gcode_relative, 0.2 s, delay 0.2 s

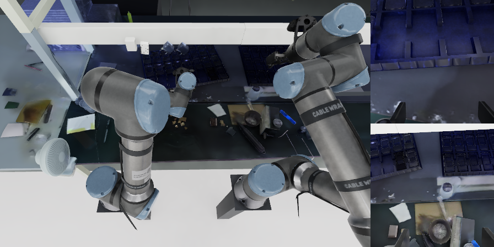R 380 -374 399, 48 -2 -88, -3 -100 1, 88. L 540 15 56, 52 10 -85, 16 -99 -2, 88. Camera -199 10 920, 52 -2 -85, -2 -100 1

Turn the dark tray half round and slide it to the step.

T2 G91 G1 X13.2 Y-14.3 Z0.1 A0.2 B-2.0 C0.5 S87.6
